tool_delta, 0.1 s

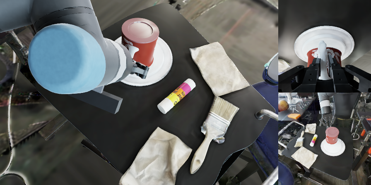R -28 432 297, 18 81 55, -92 -5 38, 12. Camera 541, 0 89 45, 100 0 0

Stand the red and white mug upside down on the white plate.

R494504530503480495488
